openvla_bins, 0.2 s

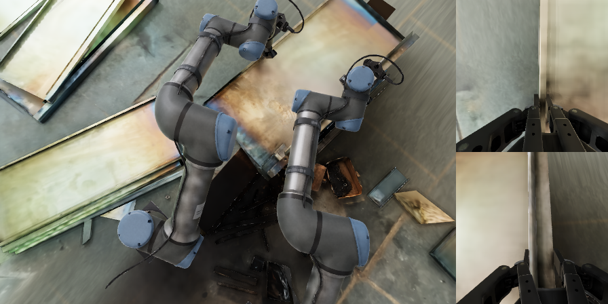R 481 -226 1303, 30 -3 95, 69 70 -19, 37. L 139 -394 1389, 6 21 98, 69 70 -19, 11. Camera 1511, 0 -26 -97

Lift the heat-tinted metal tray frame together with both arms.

128 127 125 128 128 128 0 128 127 125 128 128 128 0
